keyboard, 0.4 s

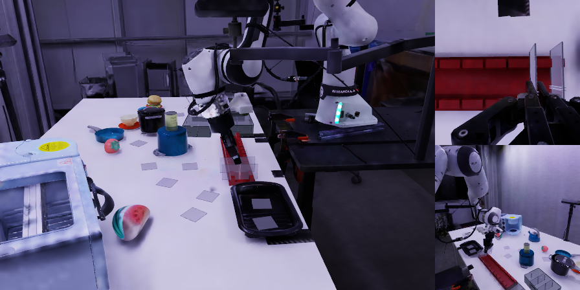R 59 471 1023, 37 93 3, 6 1 -100, 7. Camera 534, 0 38 92, 100 0 0

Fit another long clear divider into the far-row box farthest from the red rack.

> a14 r14 w76 j1 x7
